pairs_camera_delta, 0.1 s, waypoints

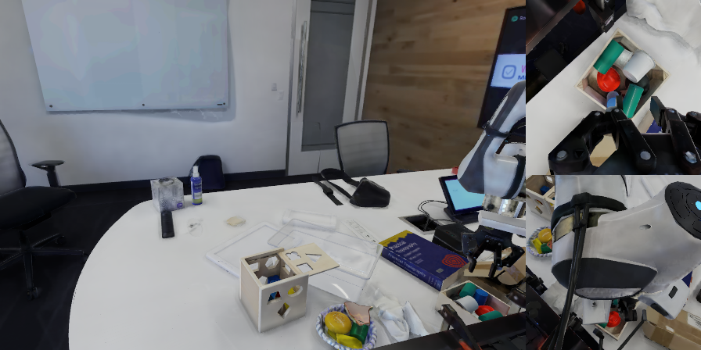R 593 260 820, -14 96 22, -88 -22 42, 41. Camera 661, 3 -94 -35

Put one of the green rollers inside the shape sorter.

position x=+2 y=+2 z=+5 rotation rx=+0.4 ry=-0.5 rz=-0.8 grip=-1
